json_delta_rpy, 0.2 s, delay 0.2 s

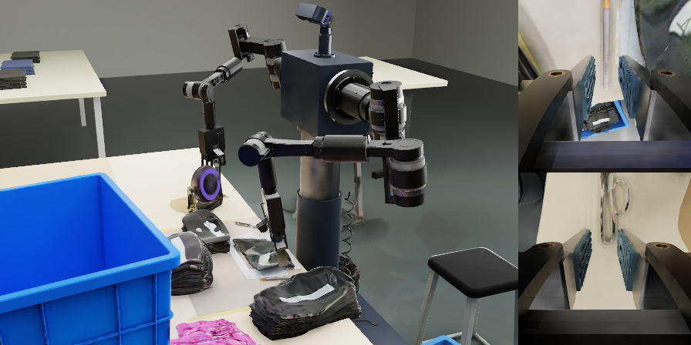R 280 -352 57, -5 -2 -100, 93 35 -6, 24. L 286 356 69, -16 3 -99, -19 -98 0, 21. Camera 851 1742 872, -32 -88 -34, -94 34 0

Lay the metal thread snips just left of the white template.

{"right": {"position": {"x": 1.0, "y": -1.2, "z": 0.2}, "rotation": {"roll": -0.1, "pitch": -0.1, "yaw": -0.1}, "grip": 0.31}, "left": {"position": {"x": 1.6, "y": -1.3, "z": -0.1}, "rotation": {"roll": 0.0, "pitch": 0.1, "yaw": 0.1}, "grip": 0.27}}
